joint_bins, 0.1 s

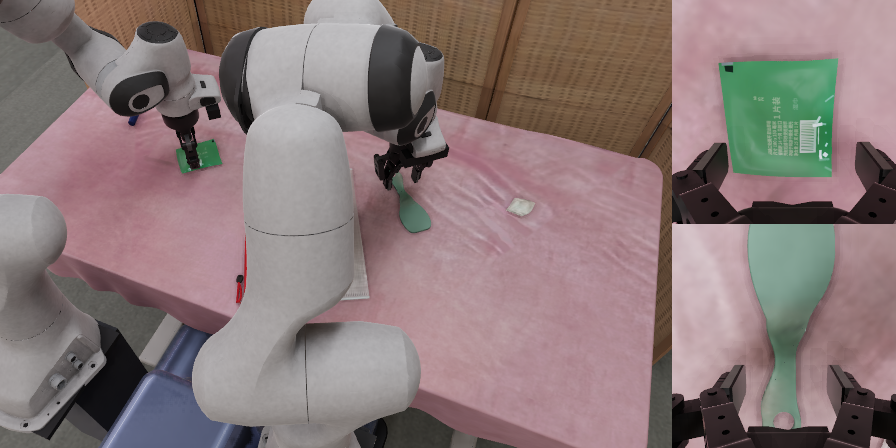R joints 24 30 -20 -119 20 146 83, 583 -209 38, 0 1 -100, -67 74 1, 55. L joints 31 19 -26 -140 34 158 -21, 490 262 38, 7 7 -100, -75 -65 -9, 85. Camera -217 -372 943, 56 22 -80, 37 -93 0

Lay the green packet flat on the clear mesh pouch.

128 129 128 129 128 128 128 165 128 129 129 128 129 130 126 254
